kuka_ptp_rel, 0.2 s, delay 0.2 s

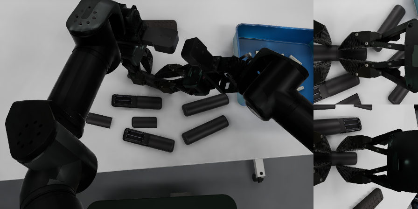R joints -42 -18 53 -85 -17 47 30, 514 73 30, 27 63 -73, 92 -38 1, 15. L joints -59 18 -57 -45 -16 -7 -80, 528 104 20, -15 -36 -92, -92 38 0, 30. Camera 161 220 872, 31 -16 -94, -6 -99 14

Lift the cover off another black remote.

R: PTP_REL {A1 0.11, A2 -0.02, A3 -0.04, A4 -0.13, A5 0.04, A6 0.15, A7 -0.12}
R: GRIP(14.0)
L: PTP_REL {A1 0.11, A2 1.41, A3 0.63, A4 -3.86, A5 0.32, A6 2.33, A7 -1.67}
L: GRIP(23.9)
